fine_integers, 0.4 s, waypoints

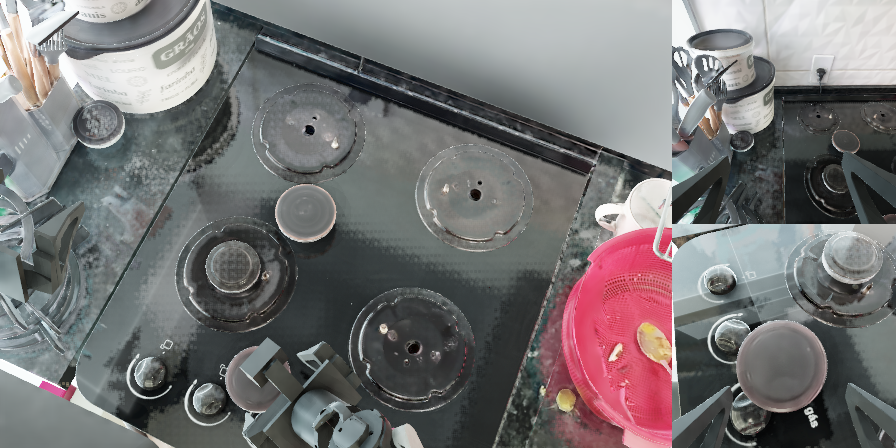R 304 -10 51, 21 63 -75, 95 -30 1, 89. L 340 250 302, 93 0 -37, 0 -100 0, 89. Camera 166 -144 1013, 35 15 -93, 40 -91 0
30406,-955,5077,-21014,-15403,-8006,8934,34040,25029,30151,25998,-64,17591,8914

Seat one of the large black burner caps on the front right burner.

30534,1178,3254,-20950,-15264,-8035,8934,34040,25039,30154,25998,-68,17592,8888
